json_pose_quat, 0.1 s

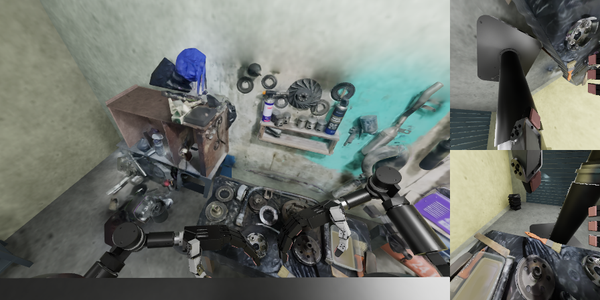R 306 -354 218, -88 43 20, 1 44 -90, 117, tips -38 84 168, 68 210 227, 67 238 202, 64 257 170. L 250 22 180, -77 -61 18, -30 60 74, 122, tips -35 -91 164, 69 -223 214, 65 -250 189, 61 -267 155. Base. Camera 108 -2 929, 71 0 -71, 0 -100 0
{"right": {"position": [0.306, -0.354, 0.218], "rotation": [0.728, -0.455, -0.437, 0.267], "gripper": 0.117, "thumb": [-0.038, 0.084, 0.168], "index": [0.068, 0.210, 0.227], "middle": [0.067, 0.238, 0.202], "ring": [0.064, 0.257, 0.170]}, "left": {"position": [0.250, 0.022, 0.180], "rotation": [0.766, 0.439, -0.464, -0.067], "gripper": 0.122, "thumb": [-0.035, -0.091, 0.164], "index": [0.069, -0.223, 0.214], "middle": [0.065, -0.250, 0.189], "ring": [0.061, -0.267, 0.155]}, "base": [0.000, 0.000, 0.000]}

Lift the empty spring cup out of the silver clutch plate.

{"right": {"rotation": [0.728, -0.455, -0.438, 0.267], "thumb": [-0.037, 0.085, 0.167], "middle": [0.066, 0.238, 0.202]}, "left": {"thumb": [-0.034, -0.091, 0.164], "ring": [0.062, -0.267, 0.155]}, "base": [0.010, -0.001, 0.006]}
